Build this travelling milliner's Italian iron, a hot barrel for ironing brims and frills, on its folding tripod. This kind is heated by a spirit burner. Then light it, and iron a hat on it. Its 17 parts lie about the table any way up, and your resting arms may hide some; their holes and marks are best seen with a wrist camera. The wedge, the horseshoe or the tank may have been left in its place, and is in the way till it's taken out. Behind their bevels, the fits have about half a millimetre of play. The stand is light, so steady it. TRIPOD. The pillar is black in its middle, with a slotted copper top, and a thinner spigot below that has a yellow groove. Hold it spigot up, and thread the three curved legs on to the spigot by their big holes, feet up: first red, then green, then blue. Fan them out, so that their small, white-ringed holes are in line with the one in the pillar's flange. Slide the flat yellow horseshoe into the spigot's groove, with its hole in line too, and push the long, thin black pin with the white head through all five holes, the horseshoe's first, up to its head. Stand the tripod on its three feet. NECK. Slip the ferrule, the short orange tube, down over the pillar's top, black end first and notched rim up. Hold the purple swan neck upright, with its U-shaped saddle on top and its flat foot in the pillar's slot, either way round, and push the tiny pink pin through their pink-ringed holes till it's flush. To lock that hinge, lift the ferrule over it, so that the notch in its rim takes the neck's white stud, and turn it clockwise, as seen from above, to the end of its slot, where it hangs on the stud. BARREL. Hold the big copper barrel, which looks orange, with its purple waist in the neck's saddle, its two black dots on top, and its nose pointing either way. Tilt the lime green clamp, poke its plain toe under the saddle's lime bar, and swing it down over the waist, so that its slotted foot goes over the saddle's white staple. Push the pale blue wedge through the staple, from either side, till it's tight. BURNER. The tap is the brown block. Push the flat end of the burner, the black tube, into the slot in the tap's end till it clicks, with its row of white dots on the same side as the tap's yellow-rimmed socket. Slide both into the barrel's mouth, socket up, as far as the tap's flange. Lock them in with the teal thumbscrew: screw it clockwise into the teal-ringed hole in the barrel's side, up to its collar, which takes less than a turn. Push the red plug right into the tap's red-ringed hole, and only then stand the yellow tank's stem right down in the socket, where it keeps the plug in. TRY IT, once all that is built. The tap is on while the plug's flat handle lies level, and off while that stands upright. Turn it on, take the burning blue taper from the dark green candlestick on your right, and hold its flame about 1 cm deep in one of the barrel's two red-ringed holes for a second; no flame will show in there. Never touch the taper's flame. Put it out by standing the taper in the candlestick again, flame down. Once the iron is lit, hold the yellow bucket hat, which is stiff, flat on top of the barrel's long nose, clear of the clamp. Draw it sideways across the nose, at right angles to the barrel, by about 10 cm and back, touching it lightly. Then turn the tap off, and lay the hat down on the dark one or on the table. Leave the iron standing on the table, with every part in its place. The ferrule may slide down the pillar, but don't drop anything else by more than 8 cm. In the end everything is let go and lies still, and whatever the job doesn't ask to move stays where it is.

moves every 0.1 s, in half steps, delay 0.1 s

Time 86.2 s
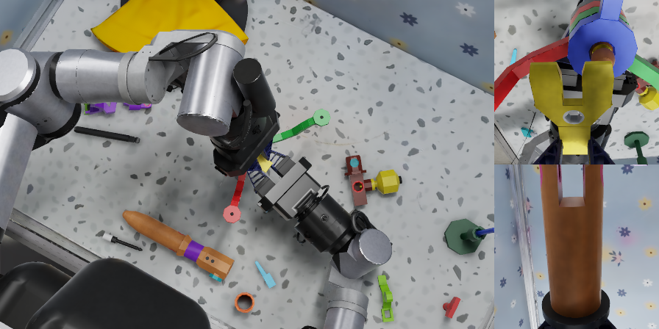C580 R500788311429500570430500429022e532764207 L510762298520597485562499578019e431710312

L528520489501508502490e526490492
L523514492500506500490e519484494
L516510496
L513508495500504500490
L513506495
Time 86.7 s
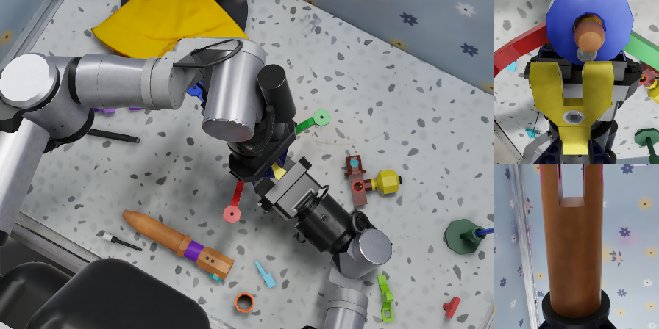C580 R500788311429500570430500429022e532764207 L515766295519597483567500574019e436709310

L512506498501502502490
L511506499503504501490
L511506499
L509506500500502500490
L506502499
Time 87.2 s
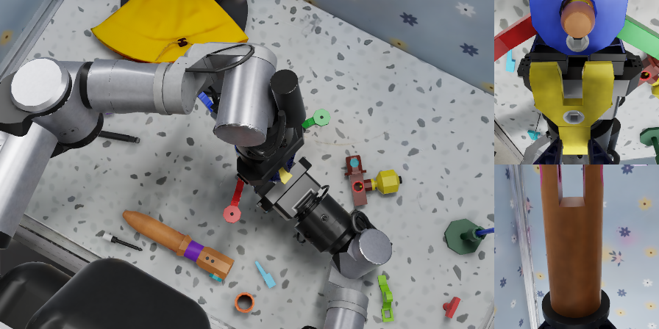C580 R500788311429500570430500429022e532764207 L518767294517597483570500572019e439709309

hold
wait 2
L497502504
L494506506
L493508508502502499490
L492510509
